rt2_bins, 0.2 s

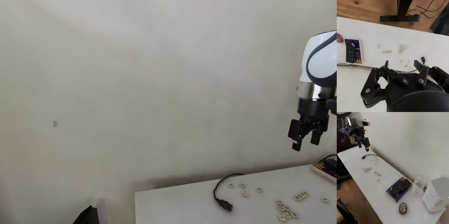R 440 -78 241, -3 -3 -100, -1 100 -3, 88. Camera 121 527 529, 89 -34 -30, -36 -93 -1

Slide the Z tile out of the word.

0 134 124 123 129 126 126 1
